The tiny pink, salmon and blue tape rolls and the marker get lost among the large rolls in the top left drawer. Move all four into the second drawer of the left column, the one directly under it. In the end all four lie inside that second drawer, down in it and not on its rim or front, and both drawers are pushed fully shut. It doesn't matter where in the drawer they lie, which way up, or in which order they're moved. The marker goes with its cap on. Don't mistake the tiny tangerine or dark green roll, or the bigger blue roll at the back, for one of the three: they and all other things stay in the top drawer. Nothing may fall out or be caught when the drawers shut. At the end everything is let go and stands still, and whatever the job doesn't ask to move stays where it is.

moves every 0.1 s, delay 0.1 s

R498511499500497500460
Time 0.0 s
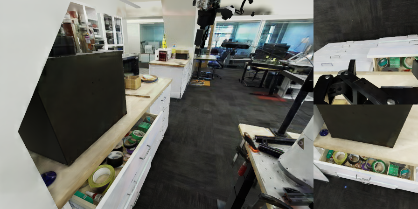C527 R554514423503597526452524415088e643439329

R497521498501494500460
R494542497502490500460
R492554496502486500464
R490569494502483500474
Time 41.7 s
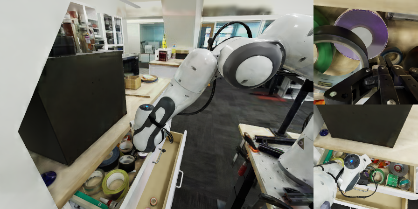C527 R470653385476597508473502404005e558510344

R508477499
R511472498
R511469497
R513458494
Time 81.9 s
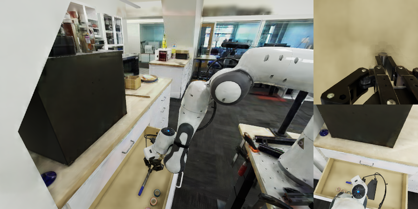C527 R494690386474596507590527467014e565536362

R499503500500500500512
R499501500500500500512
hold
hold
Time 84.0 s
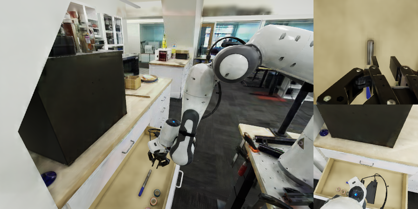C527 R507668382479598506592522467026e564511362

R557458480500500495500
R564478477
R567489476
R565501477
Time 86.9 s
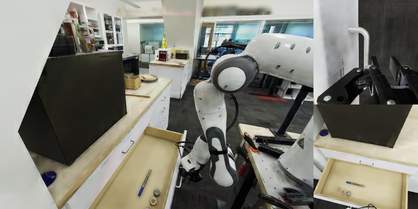C527 R546686367484598506593517467025e562524361

R474501509501500503500
R472501510501500503500
R468501512502500503500
R466501513501500503500
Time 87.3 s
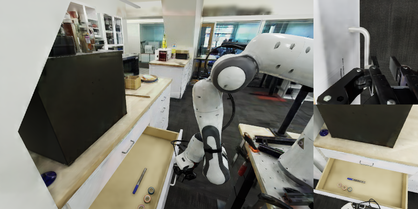C527 R536685371480598506592521467025e563524361

R463501514502500504500
R461501514501500504500
R461502513501500504500
R462503513501500503500
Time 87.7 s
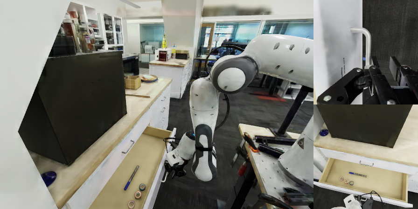C527 R522685376476597508591525468025e563525361

R462502513502500504500
R463502513502500504500
R463502513501500504500
R462502513501500503500
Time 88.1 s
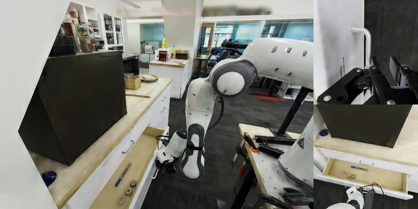C527 R508685381472595510590530468025e563528361

R461502514501500503500
R461502514502500504500
R462501513502500504500
R463502513501500504500
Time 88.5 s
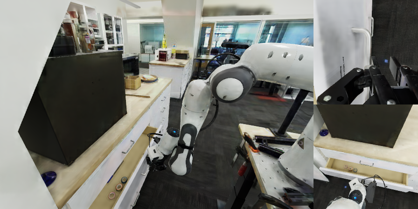C527 R493685386467594511588535469025e563533360

R464502512501500503500
R463502513501500504500
R466501512502500503500
R469501510501500503500
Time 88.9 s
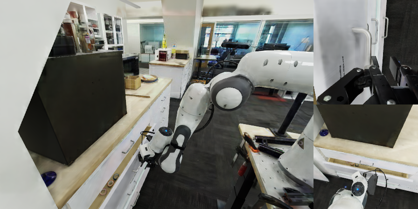C527 R480685391464592513587538469025e565541360

R475501508
R478502507501500502500
R484502505
R487501504501499502500
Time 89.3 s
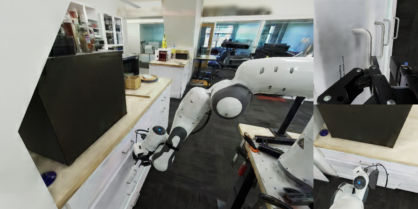C527 R471685394462592513586540469025e566547359

R491501502
R492501502
R493501501
R494501501
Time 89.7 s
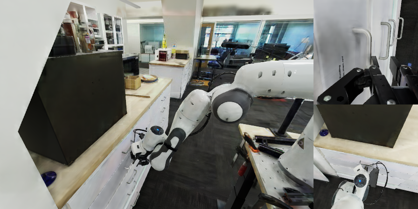C527 R469685395461591513586541469025e567550358

R496501500
R498501500
hold
hold
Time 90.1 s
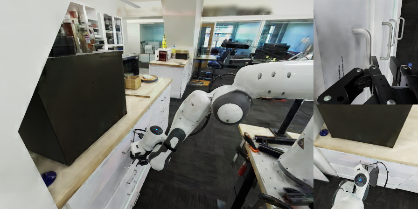C527 R468686395461591513586541469025e567549358

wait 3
R498500500
R508497496
R518495492
R536485486500500499534
R545477484500500497534
R547468484499500495531
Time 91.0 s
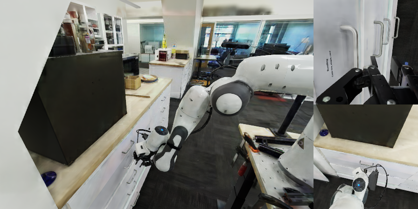C527 R482679391463592513587539470043e564535360

R543466484498500495521
R531473489498501496512
R522482493499501497500
R510494496
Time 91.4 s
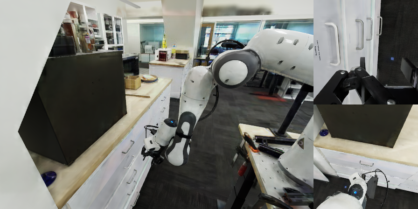C527 R492670387468594511588534468060e562519361

R504499498
hold
hold
hold
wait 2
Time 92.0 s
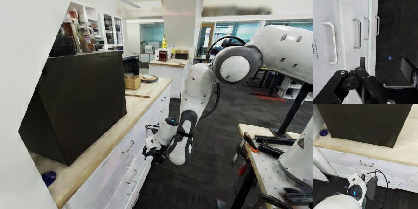C527 R493669386468594511589534468060e562517361

hold
hold
hold
hold
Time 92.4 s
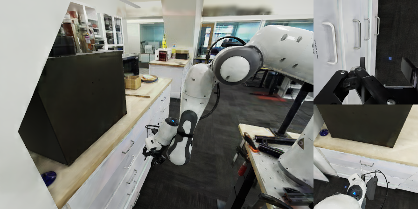C527 R493669386468594511588534468060e562517360

hold
hold
hold
hold
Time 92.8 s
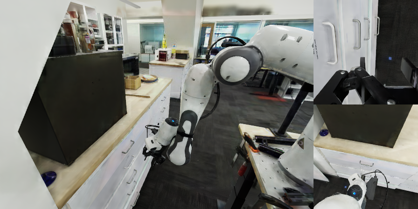C527 R493669386468594511588534468060e562517360

done
